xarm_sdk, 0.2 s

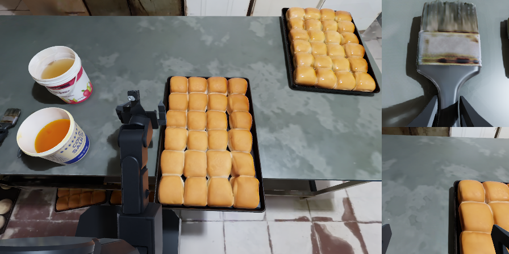R 442 -225 203, 93 1 -36, 2 -100 2, 99. L 414 409 21, 65 -2 -76, -3 -100 0, 21. Camera 78 -391 754, 45 2 -89, 3 -100 -1
right.set_servo_cartesian([442.2, -224.8, 203.1, 177.2, -68.6, 3.8])
right.set_gripper_position(842)
left.set_servo_cartesian([413.5, 408.5, 21.3, -179.7, -40.6, -2.1])
left.set_gripper_position(178)

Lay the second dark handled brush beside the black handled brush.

right.set_gripper_position(841)
left.set_servo_cartesian([410.7, 405.9, 15.1, -180.5, -40.2, -1.6])
left.set_gripper_position(0)
